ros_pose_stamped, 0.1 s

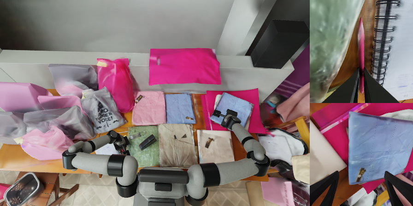R 460 -449 152, 39 -18 -90, 82 -37 43, 78. L 267 291 14, -7 13 -99, -51 85 15, 7. Camera -100 22 1246, 52 3 -85, 5 -100 -1
right_pose: {position: {x: 0.4599, y: -0.4494, z: 0.1517}, orientation: {x: 0.821, y: 0.528, z: 0.117, w: 0.185}}
right_gripper: {position: 0.0785}
left_pose: {position: {x: 0.2673, y: 0.2905, z: 0.0140}, orientation: {x: 0.266, y: -0.961, z: -0.074, w: 0.018}}
left_gripper: {position: 0.0073}

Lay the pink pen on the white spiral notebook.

right_pose: {position: {x: 0.4600, y: -0.4493, z: 0.1518}, orientation: {x: 0.821, y: 0.528, z: 0.117, w: 0.185}}
right_gripper: {position: 0.0803}
left_pose: {position: {x: 0.2677, y: 0.2919, z: 0.0367}, orientation: {x: 0.267, y: -0.961, z: -0.075, w: 0.018}}
left_gripper: {position: 0.0000}
